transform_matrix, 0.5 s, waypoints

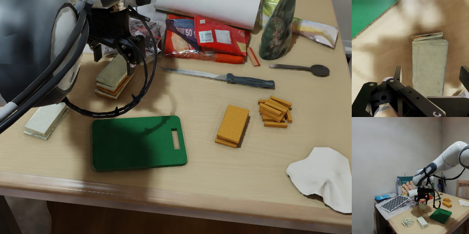R 746 -60 67, -1 -2 -100, 41 91 -2, 82. Camera 22 -199 743, 66 -1 -75, 7 -99 8
matrix: -0.911 0.412 -0.008 0.746 0.412 0.911 -0.023 -0.060 -0.003 -0.024 -1.000 0.067; gripper: 0.082

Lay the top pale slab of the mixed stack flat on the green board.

matrix: -0.918 0.397 0.000 0.750 0.397 0.918 0.002 -0.062 0.000 0.002 -1.000 0.057
